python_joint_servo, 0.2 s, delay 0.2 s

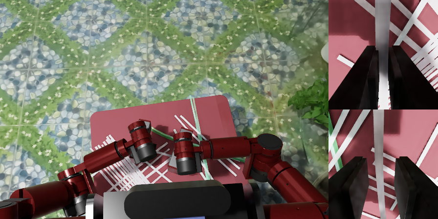R joints 149 -109 2 75 59 -94 26, 270 -47 109, 1 0 -100, -92 39 -1, 23. L joints -107 -110 159 -81 -9 106 33, 320 94 81, 0 0 -100, -97 26 0, 7. Camera 13 19 1246, 38 -2 -93, -6 -100 -1
right.servo_j([2.609, -1.902, 0.042, 1.311, 1.023, -1.641, 0.445])
right.gripper.move(0.023)
left.servo_j([-1.868, -1.928, 2.770, -1.414, -0.156, 1.851, 0.573])
left.gripper.move(0.007)

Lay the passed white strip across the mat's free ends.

right.servo_j([2.615, -1.907, 0.058, 1.321, 1.026, -1.659, 0.450])
right.gripper.move(0.022)
left.gripper.move(0.000)
